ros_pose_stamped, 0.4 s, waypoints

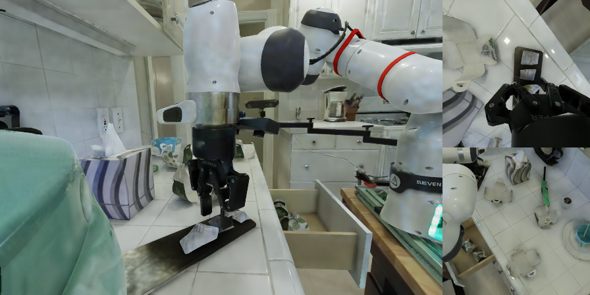R 481 200 246, 1 1 -100, -71 70 0, 56. Camera 428 550 450, 11 -97 -21, -99 -11 -2
pose: {position: {x: 0.4807, y: 0.1997, z: 0.2457}, orientation: {x: -0.385, y: 0.923, z: 0.002, w: 0.006}}
gripper: {position: 0.0564}

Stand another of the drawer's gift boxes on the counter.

pose: {position: {x: 0.4565, y: 0.1444, z: 0.3156}, orientation: {x: -0.350, y: 0.937, z: 0.002, w: -0.001}}
gripper: {position: 0.0614}
